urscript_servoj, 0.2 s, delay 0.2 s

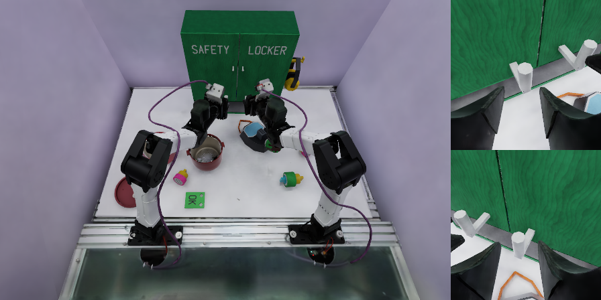R joints 25 109 65 43 2 -1, 519 -67 186, 92 39 -4, 39 -92 0, 45. L joints -27 113 67 42 1 1, 518 46 165, 89 -45 -9, -46 -89 0, 44. Camera -107 37 850, 49 0 -87, -1 -100 0
servoj([0.4351, 1.9107, 1.1422, 0.7424, 0.0352, -0.0109]) # right
rq_move(116) # right
servoj([-0.4639, 1.9704, 1.1724, 0.7248, 0.0111, 0.0101]) # left
rq_move(116) # left

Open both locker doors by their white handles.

servoj([0.4363, 1.9963, 1.2147, 0.7132, 0.0435, -0.0111]) # right
rq_move(119) # right
servoj([-0.4686, 2.0284, 1.2687, 0.6978, 0.0106, 0.0134]) # left
